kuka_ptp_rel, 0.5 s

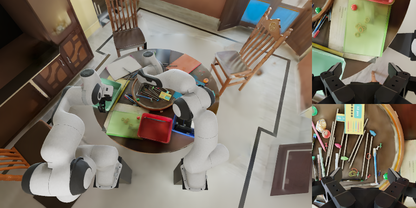R joints 20 31 11 -91 -8 121 101, 604 27 186, 0 -2 -100, -93 38 -1, 85. L joints 0 -40 1 -153 -1 112 46, 330 308 309, -1 -3 -100, -100 -2 1, 85. Camera -191 -30 1257, 50 1 -87, 2 -100 1

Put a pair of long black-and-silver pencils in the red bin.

R: PTP_REL {A1 0.90, A2 6.50, A3 1.83, A4 5.45, A5 -1.49, A6 0.90, A7 5.26}
